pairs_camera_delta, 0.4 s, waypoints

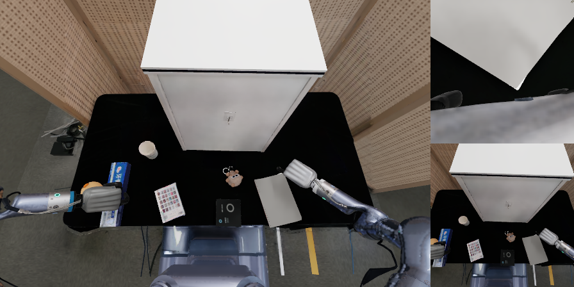R 332 141 817, 2 39 92, -74 -61 27, 91, tips -12 81 134, -17 156 142, -21 85 84, -35 80 71, -51 87 61. L -373 185 691, -26 3 97, 96 11 25, 53, tips -16 98 119, -9 141 139, 6 84 83, 22 84 71, 39 90 64. Camera 891, 0 -38 -93

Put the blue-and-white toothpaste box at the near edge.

R: position x=+0 y=+0 z=+0 grip=+4 thumb thumb_x=+0 thumb_y=+0 thumb_z=+0 index index_x=+0 index_y=+0 index_z=+0 | L: position x=+1 y=+37 z=+88 rotation rx=+0.0 ry=+0.0 rz=-0.3 grip=-14 thumb thumb_x=+0 thumb_y=+0 thumb_z=+1 index index_x=+0 index_y=+0 index_z=+0
